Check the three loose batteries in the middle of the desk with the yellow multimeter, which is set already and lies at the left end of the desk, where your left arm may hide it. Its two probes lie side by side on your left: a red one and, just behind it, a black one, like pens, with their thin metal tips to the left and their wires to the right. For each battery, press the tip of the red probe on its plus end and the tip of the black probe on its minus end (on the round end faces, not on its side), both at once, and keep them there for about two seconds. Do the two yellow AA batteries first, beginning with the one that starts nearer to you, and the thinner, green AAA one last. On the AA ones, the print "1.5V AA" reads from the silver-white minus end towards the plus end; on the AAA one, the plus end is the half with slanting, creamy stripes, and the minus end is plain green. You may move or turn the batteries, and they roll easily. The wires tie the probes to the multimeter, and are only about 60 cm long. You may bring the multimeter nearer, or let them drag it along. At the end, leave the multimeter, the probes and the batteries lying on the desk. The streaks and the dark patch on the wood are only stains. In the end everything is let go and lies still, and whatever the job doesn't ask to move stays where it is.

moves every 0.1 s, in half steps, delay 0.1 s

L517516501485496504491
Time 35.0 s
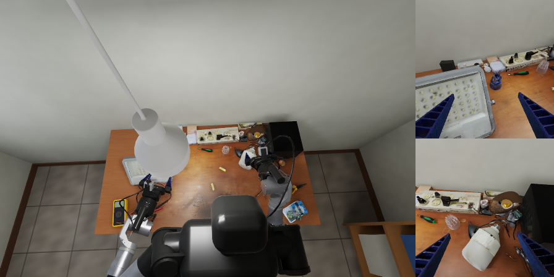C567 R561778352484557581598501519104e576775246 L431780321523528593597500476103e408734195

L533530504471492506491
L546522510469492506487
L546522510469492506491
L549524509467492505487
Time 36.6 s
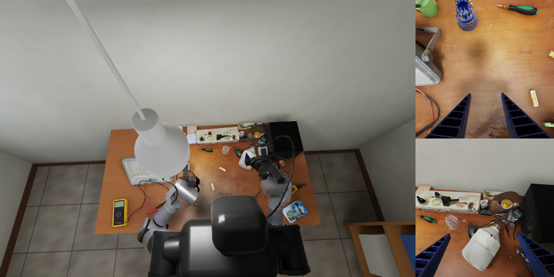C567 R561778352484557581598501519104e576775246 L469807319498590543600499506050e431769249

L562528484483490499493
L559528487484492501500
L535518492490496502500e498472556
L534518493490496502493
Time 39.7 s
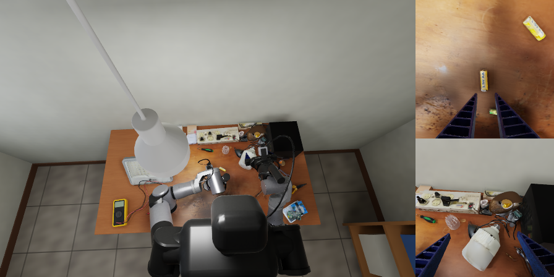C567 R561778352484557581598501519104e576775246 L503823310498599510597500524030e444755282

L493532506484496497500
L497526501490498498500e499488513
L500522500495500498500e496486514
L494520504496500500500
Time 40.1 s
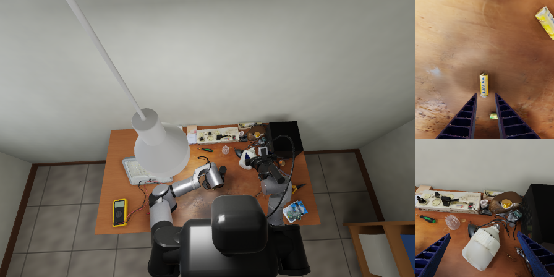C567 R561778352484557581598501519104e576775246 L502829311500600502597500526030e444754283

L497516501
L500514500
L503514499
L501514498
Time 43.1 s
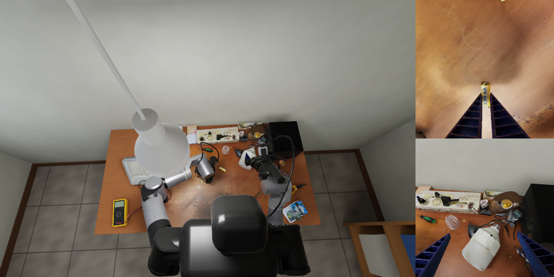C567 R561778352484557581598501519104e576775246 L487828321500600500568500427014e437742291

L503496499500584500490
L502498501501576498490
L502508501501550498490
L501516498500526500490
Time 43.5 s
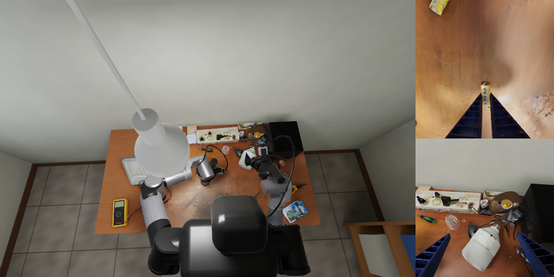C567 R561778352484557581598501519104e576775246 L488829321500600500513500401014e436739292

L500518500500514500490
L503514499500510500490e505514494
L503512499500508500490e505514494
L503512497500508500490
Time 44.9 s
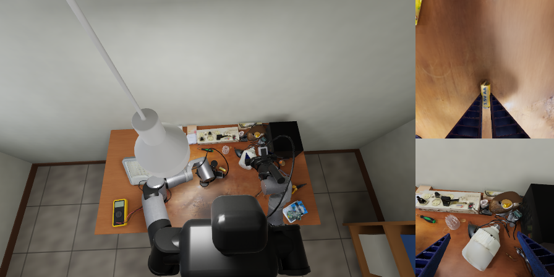C567 R561778352484557581598501519104e576775246 L488834321500600500501500400014e437742291

L501500498500500500511
hold
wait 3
L503482497
L508466493
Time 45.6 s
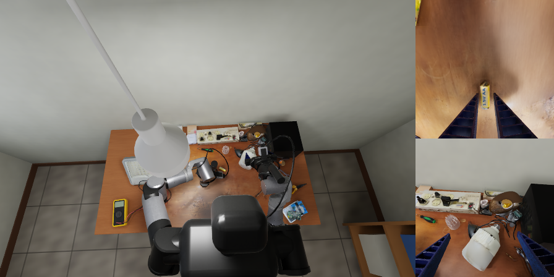C567 R561778352484557581598501519104e576775246 L488834321500600500501500400025e437741291

L523462478500500496500
L534468463499500493500
L545480450499502493500
L546488446501500494500
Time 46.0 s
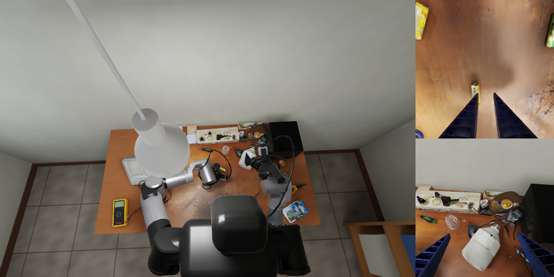C567 R561778352484557581598501519104e576775246 L493827316503600500502500400025e436740291

L546492448501502494500
L546492448499502493500
L546492448499500493500
L543492449499502493500
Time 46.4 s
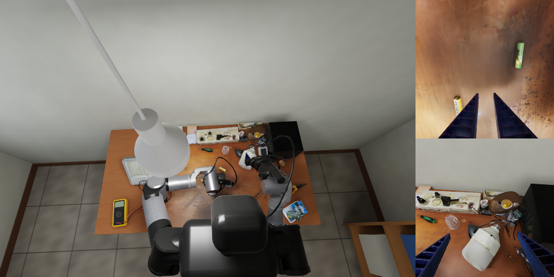C567 R561778352484557581598501519104e576775246 L504825304508600500502500400025e438743291

L527494469
L521496474500500496500
L522496475e509516491
L521498472
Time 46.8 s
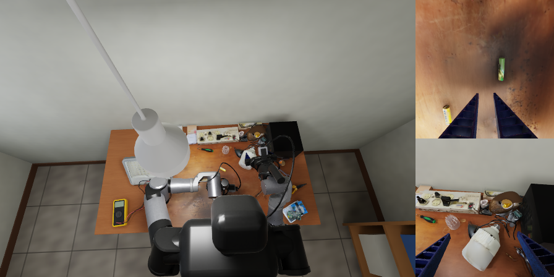C567 R561778352484557581598501519104e576775246 L509824298511599500502500400025e440745290

L520496480499500497500
L514496484
L511498485501502498500
L510500487
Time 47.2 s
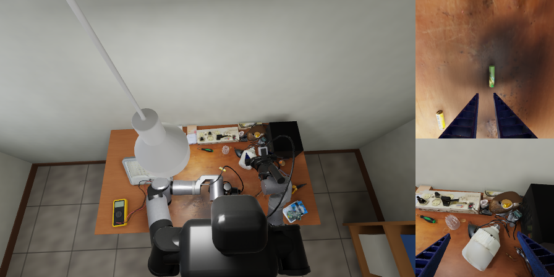C567 R561778352484557581598501519104e576775246 L512824295512599501502500400025e442747289

L509500489499500497500
L509498489
L509498489
L508498493
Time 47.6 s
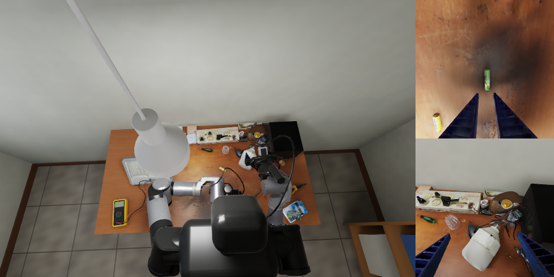C567 R561778352484557581598501519104e576775246 L514823293514599500502500400025e443747289

L502500496
hold
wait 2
L503518499499500511500
L504532502500500520500
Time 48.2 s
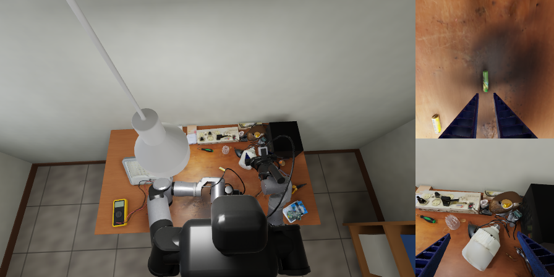C567 R561778352484557581598501519104e576775246 L514825292511599500502500400025e445748289

L503526503501500516500
L499520506501498512500
L500520504500498509500
L500520504499500506500
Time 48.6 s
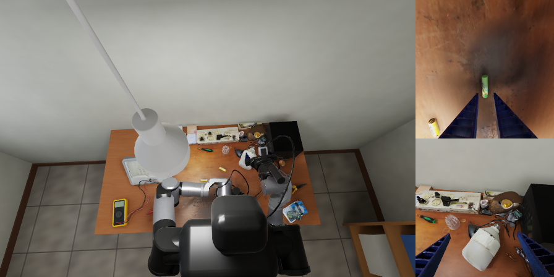C567 R561778352484557581598501519104e576775246 L515829292503600500502500400025e452749289

L498516504
L498514504
L499514502e505494504
L500514500e505494504
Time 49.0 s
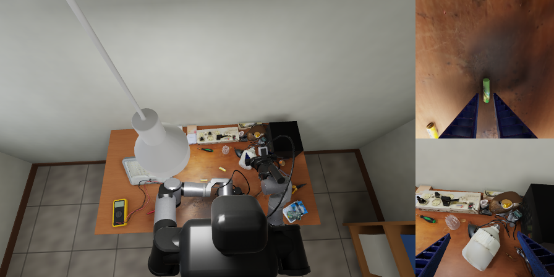C567 R561778352484557581598501519104e576775246 L515833292501600500502500400025e454750289

L499510502
L499510502
L501506503
hold
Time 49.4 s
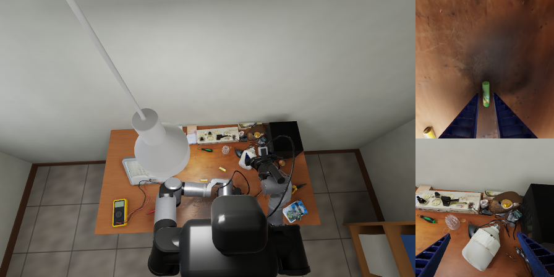C567 R561778352484557581598501519104e576775246 L515834292500600500502500400026e454749289

L502502501500500500474
L502500501500500500474
L500500500500500500487
L500500500500500500491
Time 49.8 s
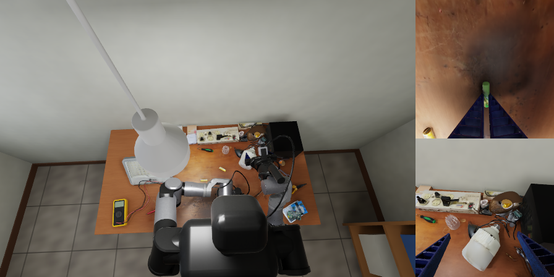C567 R561778352484557581598501519104e576775246 L515834292500600500502500400009e454749289

L500500500500500500491
L500500500500500500491
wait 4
L496478505500484500491
L490458507500470500491
L473464521500466500491
L455480530500466500491
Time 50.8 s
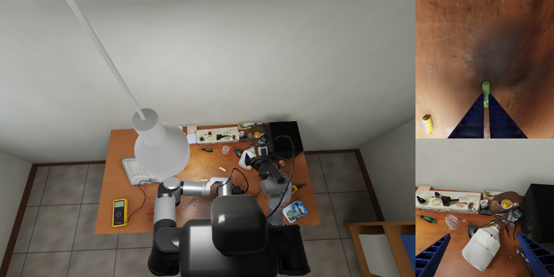C567 R561778352484557581598501519104e576775246 L513830294500600500516500401009e452749290

L441492539500464500491
L441496537500464500491
L461498524500476500491
L462500525500476500491
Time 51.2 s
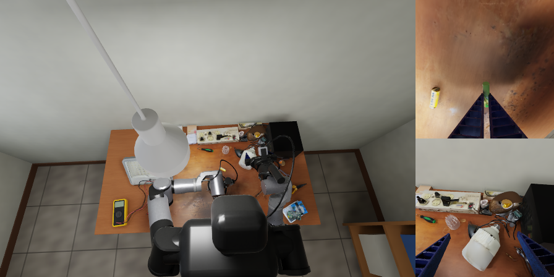C567 R561778352484557581598501519104e576775246 L502828301500600500539500408009e443747289

L452500533498468499491
L457500527500476500491e468486498
L463500523500478500491
L465498524500478500491
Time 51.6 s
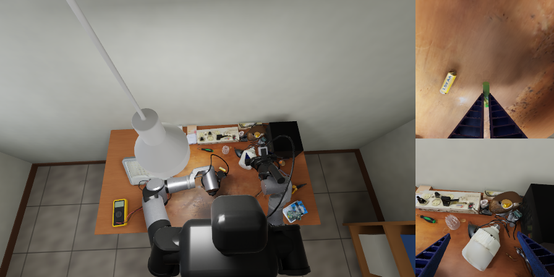C567 R561778352484557581598501519104e576775246 L494828307500600500556500417009e436745288

L462500526500478500491
L473500516500484500491
L485500509500460500491
L497500503500434500491
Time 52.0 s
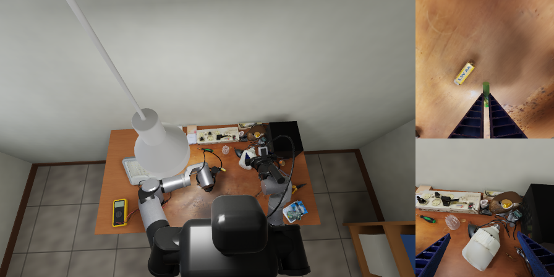C567 R561778352484557581598501519104e576775246 L488828311500600500572500431009e433745287

L497502501499418502491
L501500498498410499491
L499500497498408499491
L499500497500408500491
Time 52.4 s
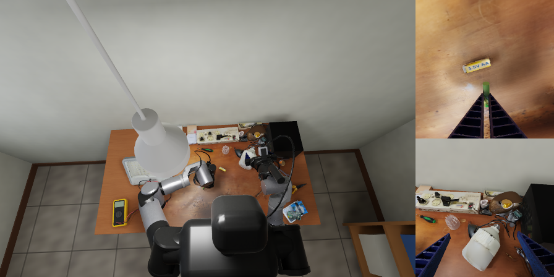C567 R561778352484557581598501519104e576775246 L488828311500600500599500490009e432749283

L501500498500410500491
L502500496500410500491
L503500497500408500491
L503500497499410497491
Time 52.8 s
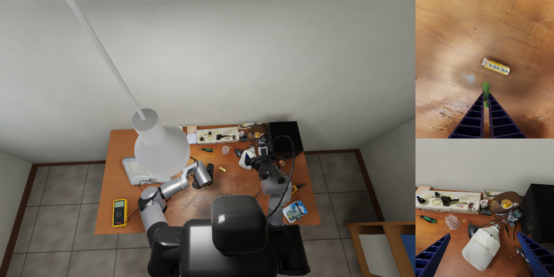C567 R561778352484557581598501519104e576775246 L487828311499600500588501548009e432753279

L501498498499410497491e496514480
L501498498500408500491e497512483
L500498500500416500491
L502500496501426498491
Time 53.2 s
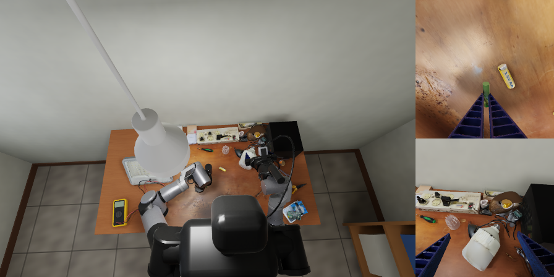C567 R561778352484557581598501519104e576775246 L488828311500600500537500593009e432757275

L502510496500452500491
L504518495498478499491e497498501
L501520498498486499491e492492507
L493514501499490502491
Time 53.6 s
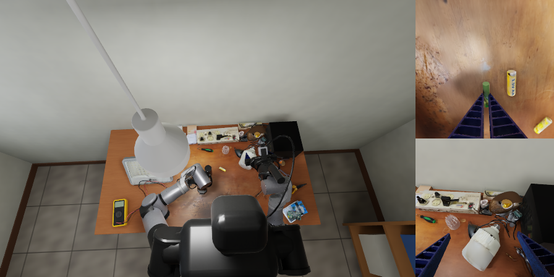C567 R561778352484557581598501519104e576775246 L488831311501600500506500600009e433759273

L496512500500492500491
L497512501502492501491
L498514499500492500491
L501510498e497492507
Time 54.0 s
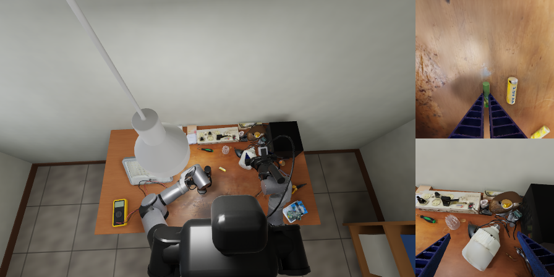C567 R561778352484557581598501519104e576775246 L488833311500600500501500600009e432759273

L501508498e495488511
L497506501
L498504499
hold
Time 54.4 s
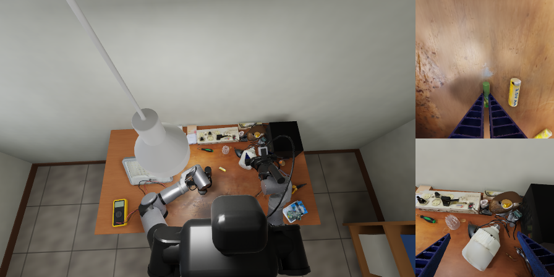C567 R561778352484557581598501519104e576775246 L488834311501600500500500600009e432758274

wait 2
L497500501499498502517
L497500501499498502517
L500500500500500500513
hold
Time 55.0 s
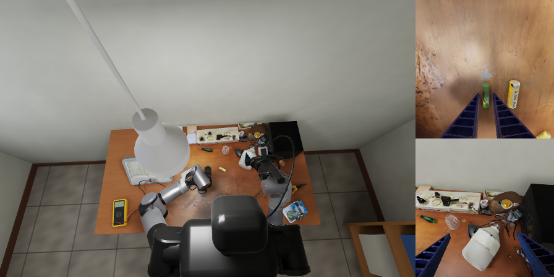C567 R561778352484557581598501519104e576775247 L488834311500600500499500600024e432758274

hold
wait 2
R490506498486494496491 L494482495
R481512494472488494491 L488464492500498500500
R477508496468486492485e546470591 L465460486501494498500
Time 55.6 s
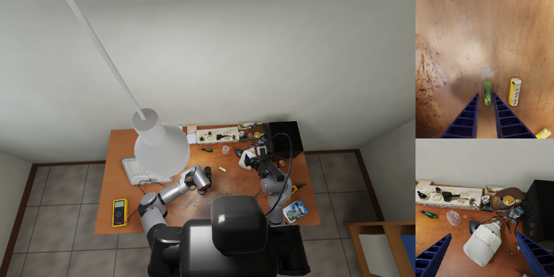C567 R560780351482563576597501522098e578774251 L487832310500600500499500600024e430757273

R479508497469488490490e551462587 L448464479502492496500
R489506499482492492494 L460480482e453476487
R487504499485492493490 L463484481501496498500e452474485
R487510494481492494490e529470546 L447484476501494498500
